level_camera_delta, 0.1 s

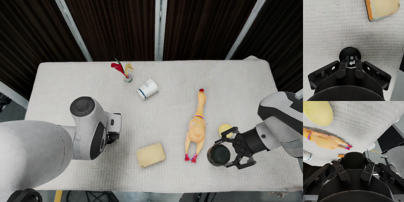R 256 758 124, -67 71 -23, 32 0 -95, 69. L -195 849 217, 0 100 0, -3 0 -100, 22. Camera 885, 0 91 41, 100 0 0

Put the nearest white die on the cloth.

R500500500500500500460 L500508500500500500499
